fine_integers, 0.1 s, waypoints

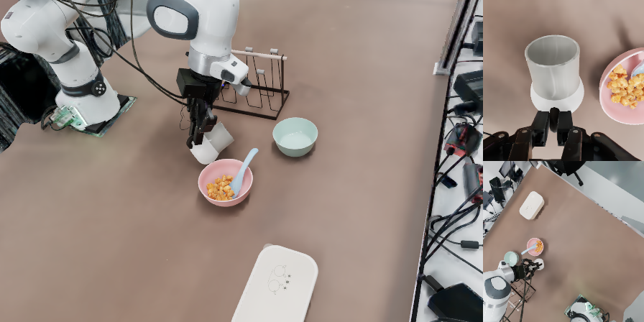R 433 -74 104, -24 -27 -93, 77 -64 -1, 10. Camera 879 -595 741, -35 56 -75, 91 41 -12
43346,-7411,10424,26712,12585,-5094,1038

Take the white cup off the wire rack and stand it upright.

42617,-7537,10864,28042,13220,-1470,0
